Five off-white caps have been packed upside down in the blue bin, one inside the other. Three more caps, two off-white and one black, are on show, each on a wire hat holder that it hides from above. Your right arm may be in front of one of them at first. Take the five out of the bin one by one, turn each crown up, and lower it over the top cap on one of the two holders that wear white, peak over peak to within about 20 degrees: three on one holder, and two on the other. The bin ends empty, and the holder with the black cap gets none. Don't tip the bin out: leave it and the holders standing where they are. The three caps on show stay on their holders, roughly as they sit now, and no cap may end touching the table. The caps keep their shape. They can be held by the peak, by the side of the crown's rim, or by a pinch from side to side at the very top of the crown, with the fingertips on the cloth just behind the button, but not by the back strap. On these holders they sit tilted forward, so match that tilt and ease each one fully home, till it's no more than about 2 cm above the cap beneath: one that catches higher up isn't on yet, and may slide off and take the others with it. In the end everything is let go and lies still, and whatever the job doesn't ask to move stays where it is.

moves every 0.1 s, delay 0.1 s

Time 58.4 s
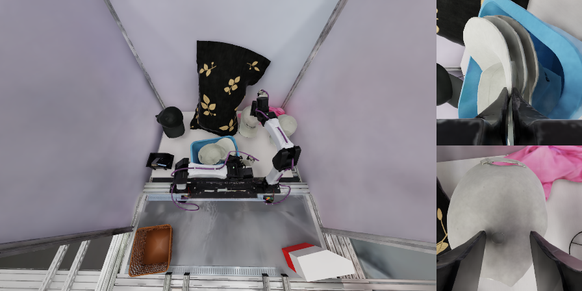C561 R567670418513547587599499486050 L516688337510541591543581459003

R501501498 L501497502
R501501498 L501497502
R501501498 L501497502
R501501498 L501497502
R500501498 L501497501
R500501498 L501497501
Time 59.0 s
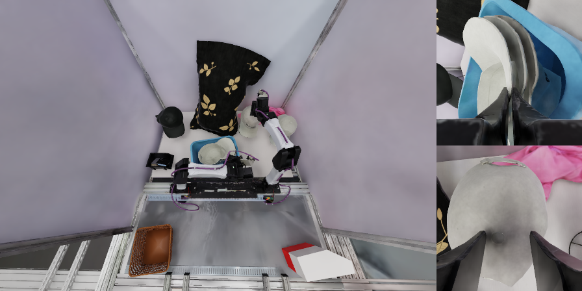C561 R567670418513547587599498486050 L516688338509541591543581460003

R500501498 L501497500
R501501498 L501497500
R501501498 L501497500
R501501498 L501497500
R500501498 L501497500
R500501498 L501497500
R501501498 L501498500
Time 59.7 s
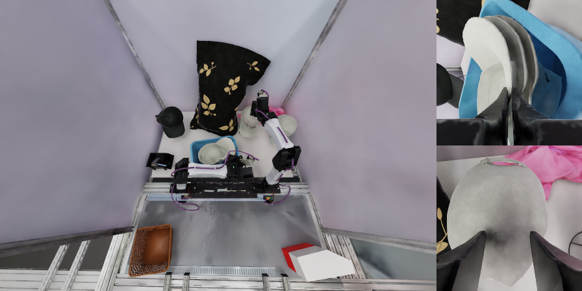C561 R567670417513548587599498487050 L516688338509540591543581460003

R501501498 L501498499
hold
hold
hold
